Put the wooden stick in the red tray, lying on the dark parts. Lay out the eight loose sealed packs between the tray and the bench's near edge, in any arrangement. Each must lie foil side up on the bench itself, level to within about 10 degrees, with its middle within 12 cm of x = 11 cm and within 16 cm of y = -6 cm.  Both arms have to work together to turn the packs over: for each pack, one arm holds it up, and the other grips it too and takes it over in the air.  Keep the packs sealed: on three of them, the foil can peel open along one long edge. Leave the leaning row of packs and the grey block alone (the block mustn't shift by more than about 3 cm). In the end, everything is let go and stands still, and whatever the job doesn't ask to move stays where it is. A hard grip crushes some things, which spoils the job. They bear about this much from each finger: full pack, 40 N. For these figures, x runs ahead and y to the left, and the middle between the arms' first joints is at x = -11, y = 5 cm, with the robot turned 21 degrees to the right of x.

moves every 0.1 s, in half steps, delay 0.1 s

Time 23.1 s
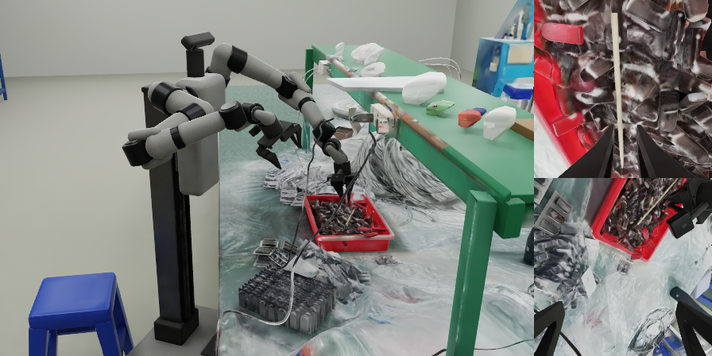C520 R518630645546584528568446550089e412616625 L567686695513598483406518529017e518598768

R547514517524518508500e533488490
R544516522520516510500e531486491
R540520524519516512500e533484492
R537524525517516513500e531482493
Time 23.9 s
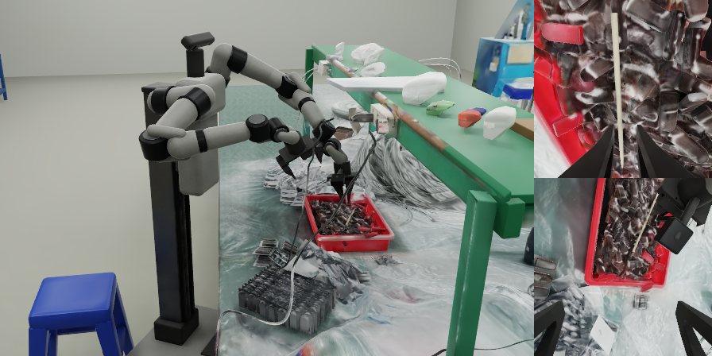C520 R531644658535584542587455519089e424610622 L567686695513598483406518529017e518598768

R509538531504514516500e523476500
R503538531501514515500e523476500
R498540529497512516500e522474503
R490542525495512517500e520474503
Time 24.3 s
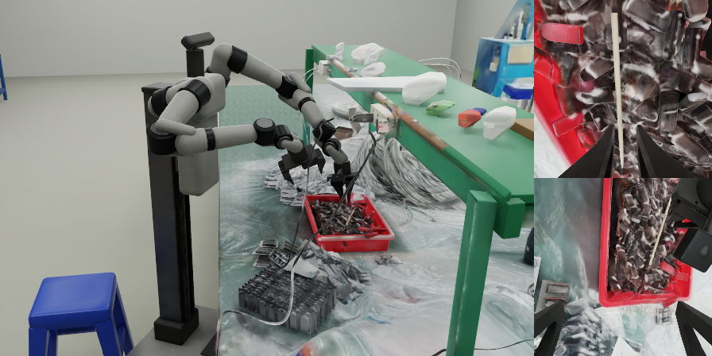C520 R530655665526587541594467510089e428605622 L567686695513598483406518529017e518598768

R485540523495512515500e518474504
R480542516490512514500e515474505
R473544514488510515500e515474505
R472540510488510513500e513474506
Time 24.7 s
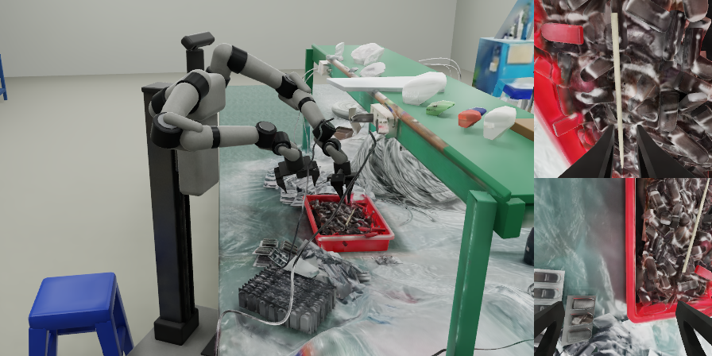C520 R524665670517592535598480504089e431600623 L567686695513598483406518529017e518598768

R470536505488508513500e511474507
R466536500485508512500e510476505
R464534496484508510500e508478505
R464530494484506510500e506478506
